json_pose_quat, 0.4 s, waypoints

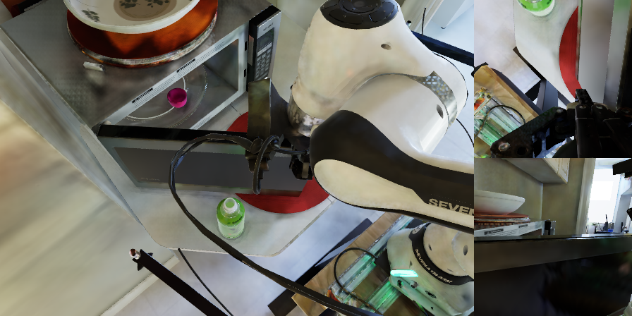R 313 156 290, 0 1 -100, 72 -69 0, 0. Camera 191 410 826, 34 -29 -89, -64 -77 0
{"arm": {"position": [0.313, 0.156, 0.290], "rotation": [0.002, -0.920, -0.392, -0.001], "gripper": 0.000}}

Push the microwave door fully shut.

{"arm": {"position": [0.343, 0.120, 0.290], "rotation": [-0.002, -0.905, -0.426, 0.000]}}
